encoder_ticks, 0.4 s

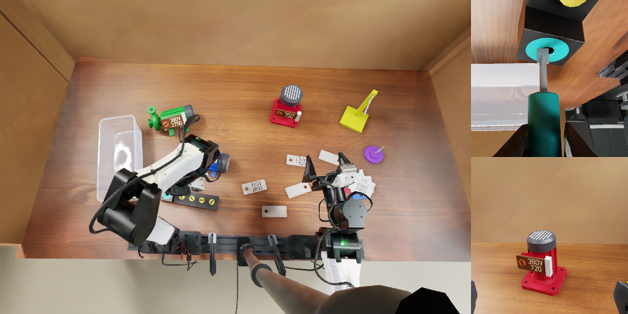R joints 0 1 2 1 -9 3, 242 -223 224, 99 15 3, 15 -99 -7, 95. L joints -28 90 51 -82 -33 40, 164 267 120, -14 67 -73, -98 -22 -1, 22. Camera -37 23 930, 36 2 -93, 4 -100 -1
2052,2054,2069,2054,1944,2088,95,1729,3069,2629,1119,1677,2506,22

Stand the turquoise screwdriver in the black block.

2052,2054,2069,2054,1944,2088,95,1728,3075,2619,1122,1677,2506,0
